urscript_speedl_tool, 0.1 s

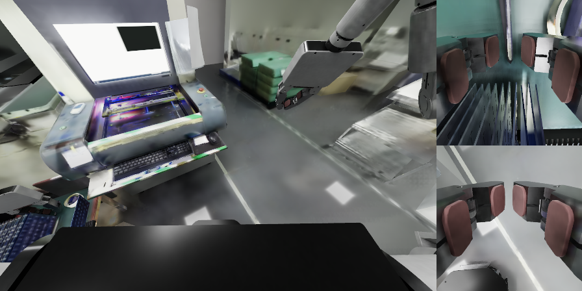R 314 307 538, 4 88 47, 99 1 -11, 23. L -1004 842 206, 0 100 1, 92 0 39, 37. Base. Camera 858, 1 74 67, 100 -1 0

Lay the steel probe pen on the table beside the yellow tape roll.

speedl(in_tool([0.000, 0.000, 0.000, 0.00, 0.00, 0.00]), a=5) # right
rq_move(198) # right
speedl(in_tool([-0.007, 0.019, -0.096, 0.00, 0.00, 0.00]), a=5) # left
rq_move(157) # left
set_base([0.000, 0.000, 0.00])
